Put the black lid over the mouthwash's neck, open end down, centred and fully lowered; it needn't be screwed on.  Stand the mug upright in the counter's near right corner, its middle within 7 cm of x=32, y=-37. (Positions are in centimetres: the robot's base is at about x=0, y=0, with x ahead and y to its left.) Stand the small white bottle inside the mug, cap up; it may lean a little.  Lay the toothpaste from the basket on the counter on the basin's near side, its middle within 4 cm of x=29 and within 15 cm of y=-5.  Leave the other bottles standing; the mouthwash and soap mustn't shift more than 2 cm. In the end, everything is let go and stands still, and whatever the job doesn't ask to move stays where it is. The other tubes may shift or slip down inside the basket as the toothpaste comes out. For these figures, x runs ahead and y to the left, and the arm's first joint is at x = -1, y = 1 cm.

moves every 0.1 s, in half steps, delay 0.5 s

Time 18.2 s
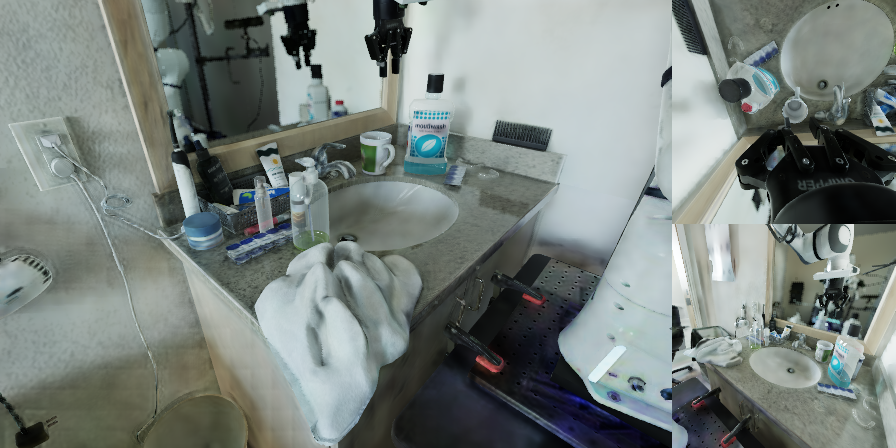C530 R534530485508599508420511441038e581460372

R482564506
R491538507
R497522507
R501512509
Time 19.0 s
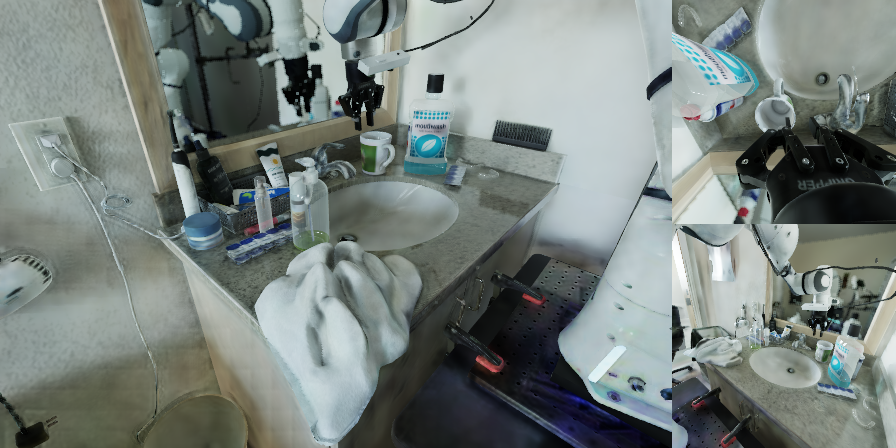C530 R521561485510599508420513442038e572468378

R501508509
R501504509
R499500508
R497498507
R497498503
hold
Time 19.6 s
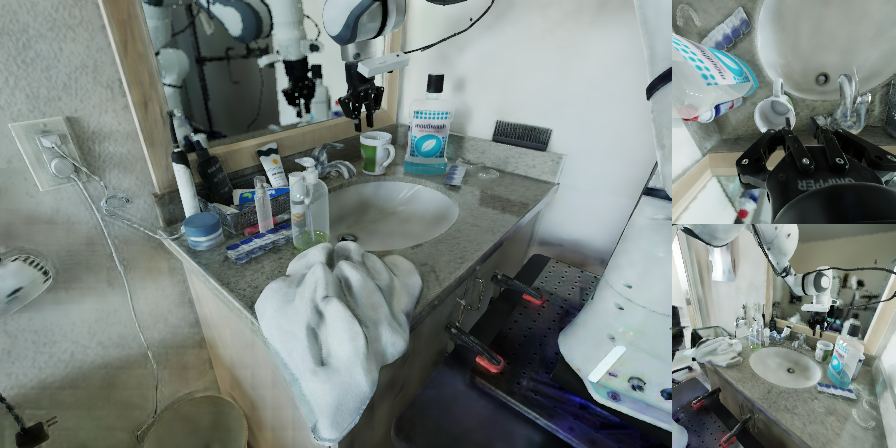C530 R522562485511599508419513442038e572468378

hold
hold
hold
hold
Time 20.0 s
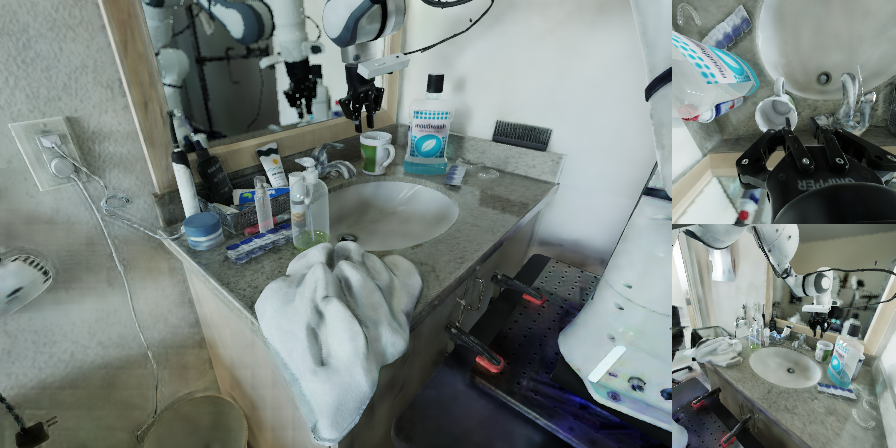C530 R522563486511599508419514443038e572469379

hold
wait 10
R503518503
R504538506
R507560509
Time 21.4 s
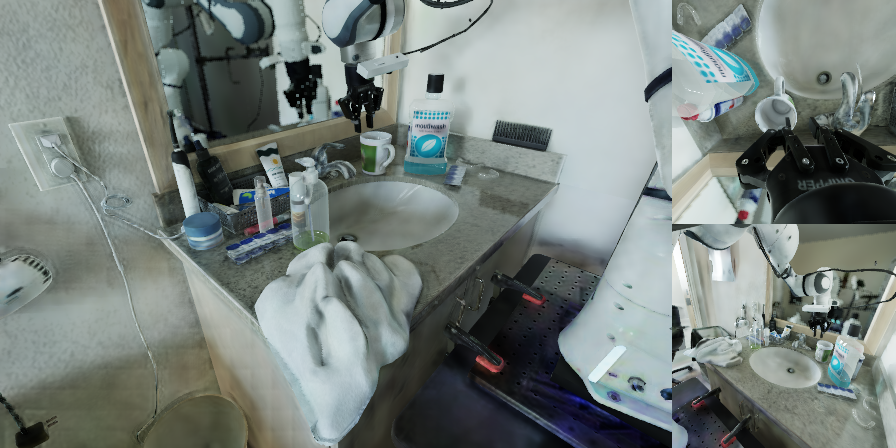C530 R521563486511599508419513443038e571469379

R507576514
R506574518
R506566518
R505542515503498503463
R502522512502498505463
R501506509504498506465
R498500510504498506475
